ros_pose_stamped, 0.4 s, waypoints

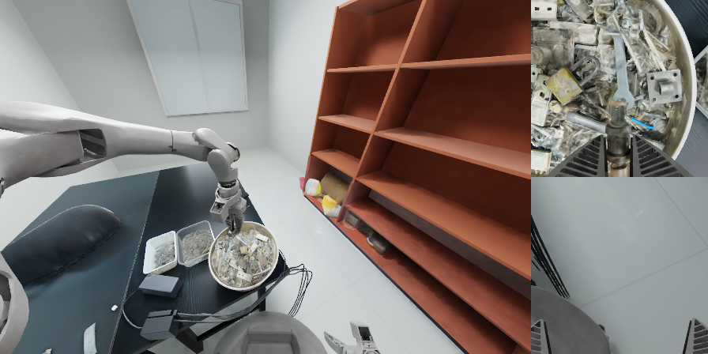R 203 -283 -177, 50 -2 -87, 0 -100 2, 119. L 453 152 146, 0 0 -100, 27 96 0, 21. Base. Camera 48 23 675, 84 1 -54, 1 -100 0
right_pose: {position: {x: 0.2029, y: -0.2828, z: -0.1771}, orientation: {x: 0.966, y: 0.001, z: 0.258, w: 0.009}}
right_gripper: {position: 0.1190}
left_pose: {position: {x: 0.4534, y: 0.1521, z: 0.1463}, orientation: {x: -0.135, y: -0.991, z: 0.000, w: 0.001}}
left_gripper: {position: 0.0206}
base: {forward: 0.0000, left: 0.0000, turn_left: 0.000}

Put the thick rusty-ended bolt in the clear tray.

right_pose: {position: {x: 0.2032, y: -0.2826, z: -0.1770}, orientation: {x: 0.966, y: 0.002, z: 0.258, w: 0.010}}
left_pose: {position: {x: 0.4607, y: 0.2833, z: 0.1400}, orientation: {x: 0.051, y: -0.999, z: 0.003, w: -0.002}}
left_gripper: {position: 0.0000}
base: {forward: 0.0000, left: 0.0000, turn_left: 0.001}
